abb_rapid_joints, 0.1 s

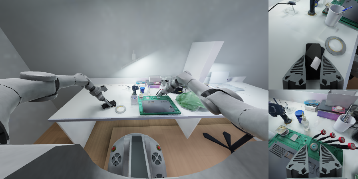R joints -30 -31 -33 -56 15 -59 38, 505 -288 64, 52 24 -82, 41 -91 -1, 54. L joints 3 43 104 -46 -50 23 -56, 411 296 31, 23 -38 -90, -81 -58 5, 71. Base. Camera -235 28 577, 87 -1 -50, -2 -100 0
T_ROB_R: MoveAbsJ [-30.1,-31.3,-33.1,-56.3,14.9,-58.8,37.6], vmax, fine, tool0;
T_ROB_R: g_MoveTo 53.9;
T_ROB_L: MoveAbsJ [2.7,43.5,104.2,-46.3,-50.4,23.2,-56.0], vmax, fine, tool0;
T_ROB_L: g_MoveTo 71.0;
Set_base [0.0,0.0,0.0];

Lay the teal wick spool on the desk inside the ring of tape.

T_ROB_R: MoveAbsJ [-30.1,-30.7,-33.3,-54.9,14.7,-57.8,37.4], vmax, fine, tool0;
T_ROB_R: g_MoveTo 55.0;
T_ROB_L: g_MoveTo 60.0;
Set_base [-0.2,-0.2,0.0];
